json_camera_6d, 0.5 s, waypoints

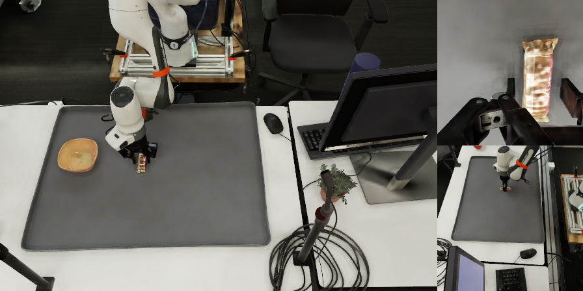R -285 54 1382, 0 58 81, 100 -2 1, 46. Camera 1160, 0 -58 -81
{"arm": {"position": [-0.285, 0.054, 1.382], "rotation": [-0.024, -0.814, 0.581, 1.000, -0.021, 0.013], "gripper": 0.046}}

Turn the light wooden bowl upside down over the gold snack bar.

{"arm": {"position": [-0.340, 0.006, 1.316], "rotation": [-0.025, -0.813, 0.581, 0.999, -0.034, -0.005], "gripper": 0.046}}
